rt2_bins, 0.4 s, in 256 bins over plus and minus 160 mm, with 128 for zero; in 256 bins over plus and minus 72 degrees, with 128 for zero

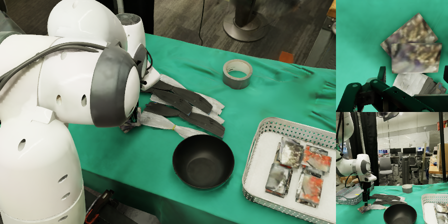R 458 221 32, -12 -5 -99, 79 61 -13, 80. Camera 10 -227 961, 45 32 -83, 58 -82 0

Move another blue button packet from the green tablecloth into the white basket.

0 126 128 115 128 128 127 0
